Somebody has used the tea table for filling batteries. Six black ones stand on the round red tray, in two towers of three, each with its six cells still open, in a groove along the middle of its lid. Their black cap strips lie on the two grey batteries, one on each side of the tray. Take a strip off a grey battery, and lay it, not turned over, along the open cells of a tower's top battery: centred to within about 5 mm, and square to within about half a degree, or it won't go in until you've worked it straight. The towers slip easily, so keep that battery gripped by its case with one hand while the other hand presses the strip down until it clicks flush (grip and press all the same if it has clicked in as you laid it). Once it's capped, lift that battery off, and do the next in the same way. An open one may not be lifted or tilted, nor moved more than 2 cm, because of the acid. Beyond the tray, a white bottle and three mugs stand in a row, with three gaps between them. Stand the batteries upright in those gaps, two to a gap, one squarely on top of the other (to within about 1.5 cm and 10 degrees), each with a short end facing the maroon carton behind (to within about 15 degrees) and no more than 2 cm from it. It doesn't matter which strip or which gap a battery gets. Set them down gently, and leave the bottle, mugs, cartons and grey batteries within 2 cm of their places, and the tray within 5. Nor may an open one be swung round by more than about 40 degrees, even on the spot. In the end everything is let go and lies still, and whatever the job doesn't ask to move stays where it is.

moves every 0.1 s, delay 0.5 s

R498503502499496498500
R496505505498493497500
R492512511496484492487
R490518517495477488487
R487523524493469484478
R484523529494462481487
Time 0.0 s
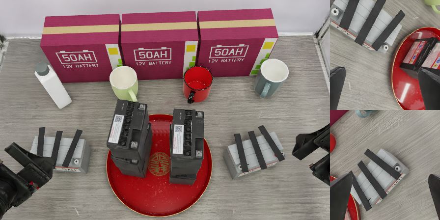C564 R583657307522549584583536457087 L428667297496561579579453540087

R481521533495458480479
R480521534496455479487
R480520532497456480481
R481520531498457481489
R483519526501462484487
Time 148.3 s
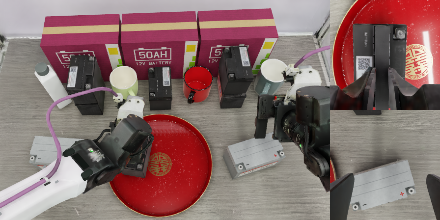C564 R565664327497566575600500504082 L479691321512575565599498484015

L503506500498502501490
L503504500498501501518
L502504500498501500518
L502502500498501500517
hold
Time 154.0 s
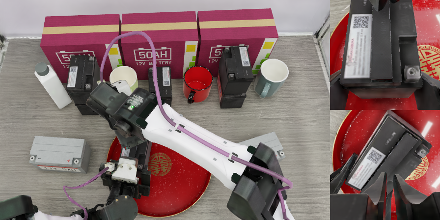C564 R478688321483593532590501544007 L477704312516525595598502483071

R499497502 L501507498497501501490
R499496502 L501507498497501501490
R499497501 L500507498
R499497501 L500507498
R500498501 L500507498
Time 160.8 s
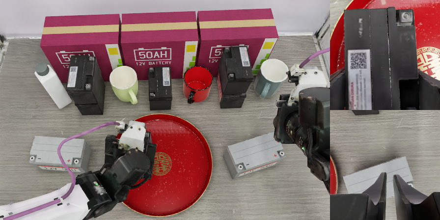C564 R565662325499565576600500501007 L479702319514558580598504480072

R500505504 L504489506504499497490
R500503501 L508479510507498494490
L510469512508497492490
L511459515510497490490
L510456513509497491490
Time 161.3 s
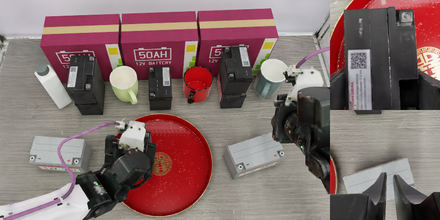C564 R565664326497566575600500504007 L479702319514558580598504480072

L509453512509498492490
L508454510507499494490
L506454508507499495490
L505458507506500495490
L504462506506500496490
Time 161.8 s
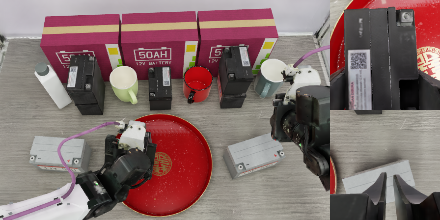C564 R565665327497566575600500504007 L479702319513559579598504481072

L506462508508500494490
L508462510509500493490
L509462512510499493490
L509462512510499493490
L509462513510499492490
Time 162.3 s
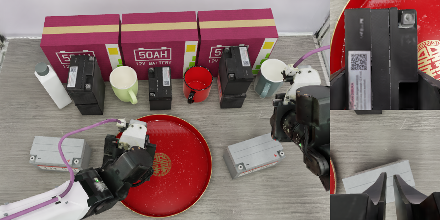C564 R565665327497566575600500504007 L477702316510565575598508480071

L510462513511499492490
L510462513511499492490
L512463515511499491490
L514465516511499490490
L515469516511498490490
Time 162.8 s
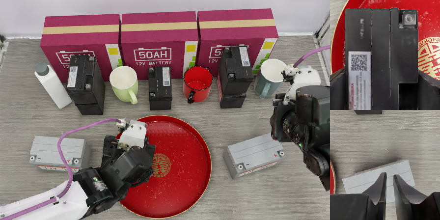C564 R565665327497566575600500504007 L476702315509566574598509480071

L513477514509498491490
L510484512508498493490
L508488511507498494490
L507489510506498495490
L506490509505498495490
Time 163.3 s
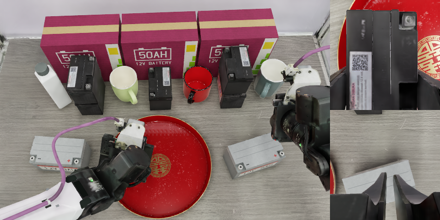C564 R565665327497566575600500504007 L476696316511564576597508479071

L505493507504499496490
L505495504503499497490
L504496503
L503497502
L503498502
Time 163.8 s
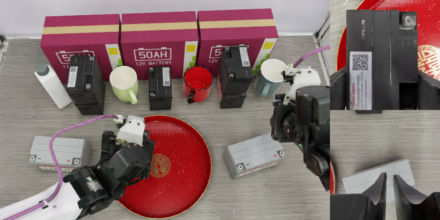C564 R565665327497567575600500504007 L478694318512561578598506480071

L504498502
L504498502
L503498502
L503498502
L504498502
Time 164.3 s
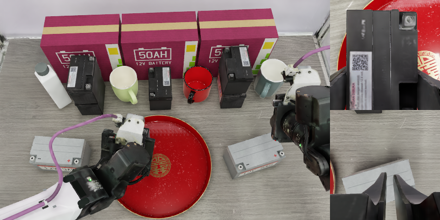C564 R565665327497567575600500504007 L478694319512560579598506481071

L504498502
L504498502
L504498502
L504492500499501498490
L504486498498502499490
L509475504496502497490
L514466509494502496490
L521463524493499494490
L525466538493496492490
L527477549492494494490
L527487551491494495490
L525490549490496498490
L525488548490498498490
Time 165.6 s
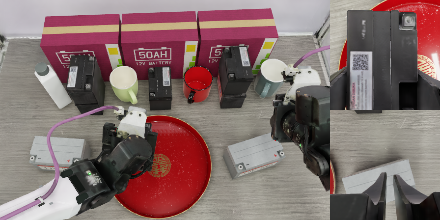C564 R565665327497567575600500504007 L481683322513560579598503481070

L528482552494499496490
L530476557498500493490
L525484553500499493490
L518493548500499493490
L503507530498498498490
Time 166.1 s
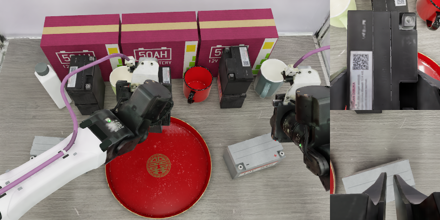C564 R565665327497567575600500504007 L491672345507561579600498493070

L491516517496497502490
L489513505496498502490
L492505501497499501490
L496496500
L499492501
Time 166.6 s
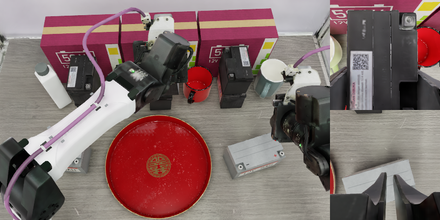C564 R565665327497567575600500504007 L499668369504558581600493500070

L499491502
L499491502501500497490
L499491502
L499492501
L500492501
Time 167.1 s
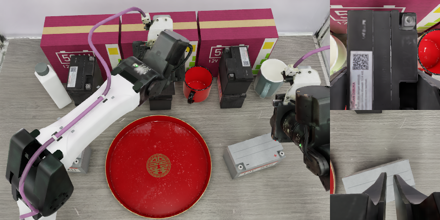C564 R565665327497567575600500504007 L497672369501562579600497501070

L501492500
L503492499
L503493499
L503494498
L503495498
L502495498
L502495498
L501495498
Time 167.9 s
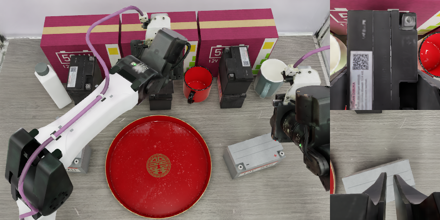C564 R565665327497567575600500504007 L496671370500561579600496503070

L501495499
L500495499
L500495499
L500495499
L500495499
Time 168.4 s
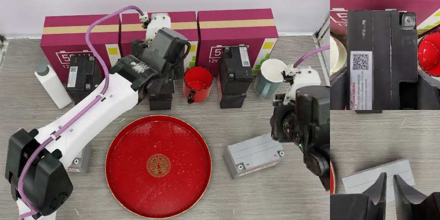C564 R565665327497567575600500504007 L497672370502562579600495502070

L500496499
L500496499
L500496499
L500498499
hold
L501502500
L501504500
L501504500
L502504505501500500490
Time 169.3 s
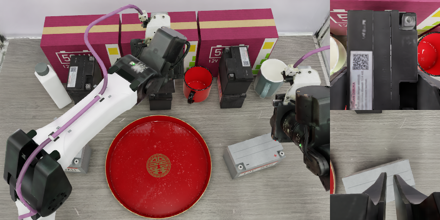C564 R565665327497567575600500504007 L496670369502561579600494502070

L503504509502500498490
L501512512500499500490
L499519514499499501490
L498522515499499502490
L497525516498499503490
L498525516498499503490
L500525515499499503490
L502525513499500503490
L503525512
L503529513498500503490
L503533513497500504490
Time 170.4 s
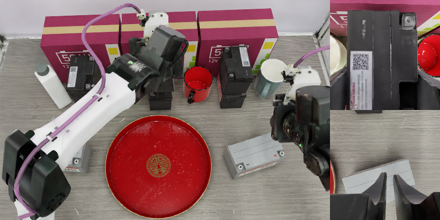C564 R565665327497567575600500504007 L495669370502561579600494502070

L503536512496500504490
L503537511496500504490
L502534511497500504490
L502530510497500503490
L501530509497500503490
L501532508496500504490
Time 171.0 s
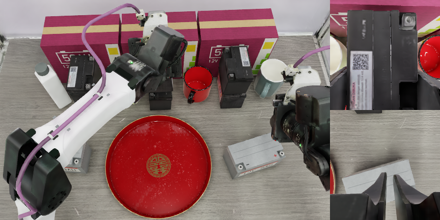C564 R565665327497567575600500504007 L495673371500562578600496503070

L500534508496500504490
L499536507495500505490
L499534506495500505490
L498532506495500505490
L498529505496500504490
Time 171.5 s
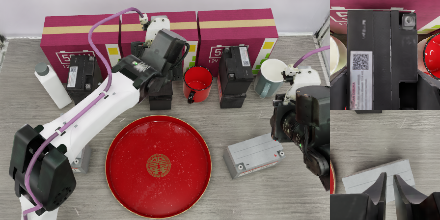C564 R565665327497567575600500504007 L495676371500564577600497503070

L498526505496500504490
L498524505497500504517
L498524505497500504517
L498526504496500504515
L490555488485502510500
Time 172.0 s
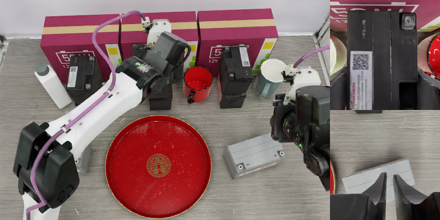C564 R565665327497567575600500504007 L495680371498566576600499503070

L485585478476503517500
L484593476474503518500
L485590476474503518500
R500500500501500500516 L487570475477503516500
R500500500501500500516 L488538475483502513500
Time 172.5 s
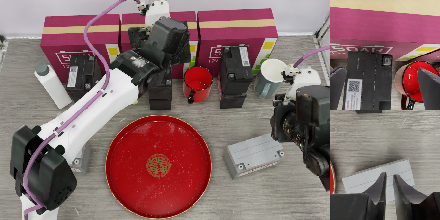C564 R565665327497567575600500504007 L499662379504548588599485504086

R500500500500500500530 L489515471484501511500
R500501501500500500519 L489498468485501511500
R500502501500500500531 L487481465487501510500
R500502501500500500518 L489460468493500506500
R500502501500500500530 L477463462495500505500
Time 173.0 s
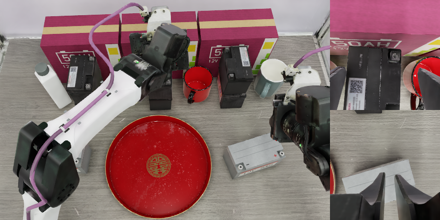C564 R565665327497566575600500504022 L498672379501554584600492504086

R500502501500500500518 L465468454496500504500
R500502501500500500524 L444477442496500504500
R500501501500500500512 L430483436497500503500
R500501501500500500509 L424489437
L421492443499499500500
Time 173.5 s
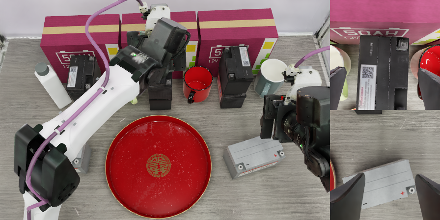C564 R565665326497566575600500504068 L494667372498561579600499503086

L424496446
L427499445
L429503444498503500500
L430504443497503500500
L439505449496504500500
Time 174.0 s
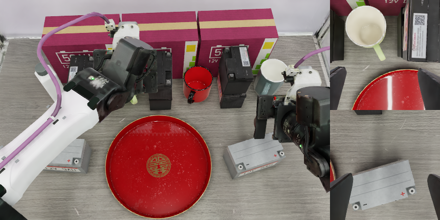C564 R565665327497566575600500504085 L471664352496563577600501504086

L449508453495505501500
L466512461493506502500
L478517466491506502500
L491517475490506502500
L498516480490505502500
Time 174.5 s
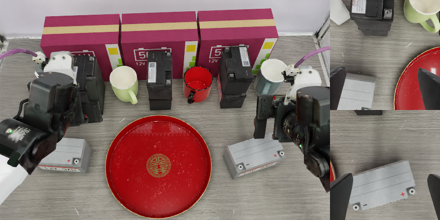C564 R565665327497566575600500504085 L441662333495560580600497508086

L501514484491504501500
L501513485492503501500
L500513485492502501500
L500513485492501501500
L499512486493500501500
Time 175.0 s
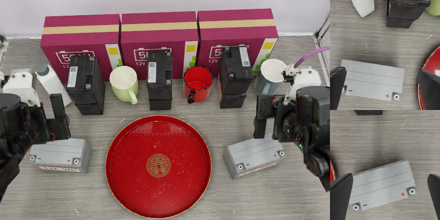C564 R565665327497566575600500504085 L431661326497559580600498505086

L499509489494500501500
L500506492496500500500
L500503496
hold
hold
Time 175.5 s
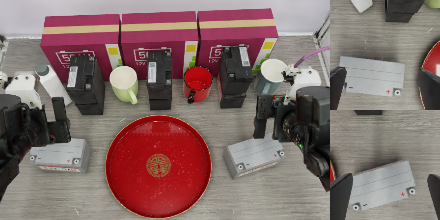C564 R565665327497566575600500504085 L431663324498562578600499503086

L501498501
L501498502
L501497502
L500498502
L500498502
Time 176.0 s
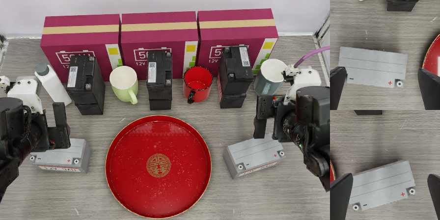C564 R565665327497566575600500504085 L431665322498566575600499503086

L500498502
L500498502
L500498502
L500498501
L500498501
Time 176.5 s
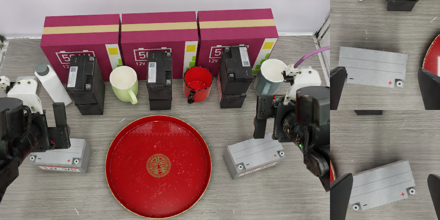C564 R565665327497566575600500504085 L431665322498566575600499503086

L500498501
L500498501
L500498501
L500498501
L500498501
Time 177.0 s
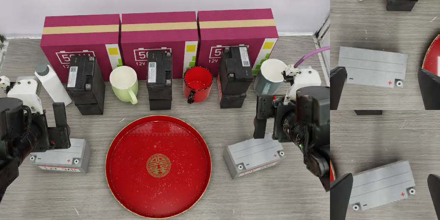C564 R565665327497566575600500504085 L431665322498566575600499503086

L500498501
L500498501
hold
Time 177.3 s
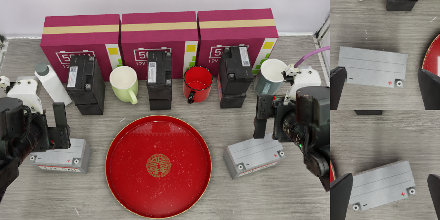C564 R565665327497566575600500504085 L431665322498566575600499503086

done
